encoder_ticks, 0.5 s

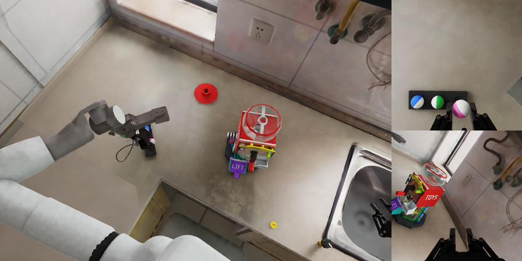R joints 125 105 -123 -97 59 -29 58, 411 -339 326, 56 83 -8, 71 -42 56, 16. L joints -23 102 34 -119 -61 49 -35, 341 349 99, 23 -26 -94, -70 -71 2, 27. Camera 99 26 1024, 36 19 -91, 47 -88 0
3468,3242,652,948,2715,1723,2705,16,1789,3203,2436,691,1353,2606,1653,27

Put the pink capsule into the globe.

3468,3242,652,948,2715,1723,2705,16,1732,3150,2308,667,1192,2628,1732,0
